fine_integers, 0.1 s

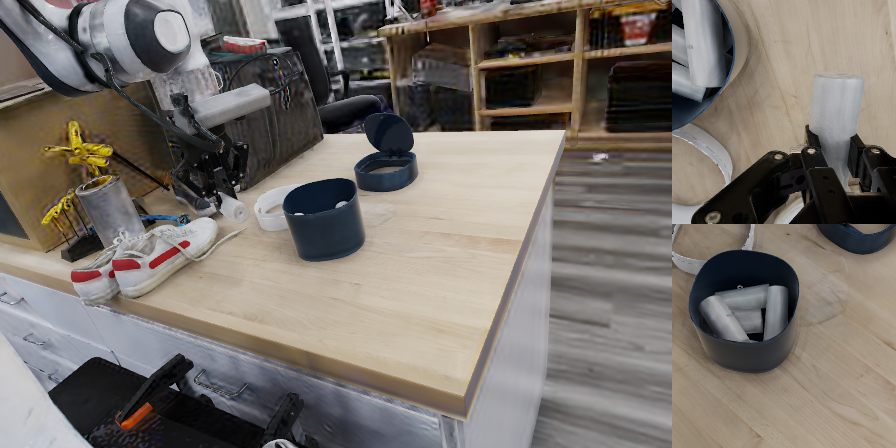R 439 140 135, -3 -3 -100, -95 30 2, 23. Camera -29 -405 423, 72 52 -47, 48 -85 -20
43853,13977,13465,18394,-24998,137,2256

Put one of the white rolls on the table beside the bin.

41540,16492,12107,18477,-25382,97,8
